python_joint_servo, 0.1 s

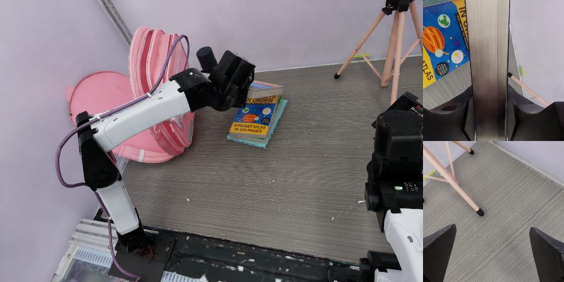R joints 3 43 27 1 36 29, 290 -375 192, 81 -54 -23, -59 -74 -33, 86. L joints -47 109 101 -46 -47 -112, 415 17 218, 80 22 -56, 60 -26 75, 25. Camera -114 -197 702, 53 41 -74, 24 -91 -33
right.servo_j([0.049, 0.750, 0.463, 0.013, 0.623, 0.509])
right.gripper.move(0.086)
left.servo_j([-0.813, 1.909, 1.760, -0.802, -0.814, -1.949])
left.gripper.move(0.025)

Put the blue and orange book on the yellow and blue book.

left.servo_j([-0.814, 1.905, 1.758, -0.777, -0.828, -1.955])
left.gripper.move(0.000)
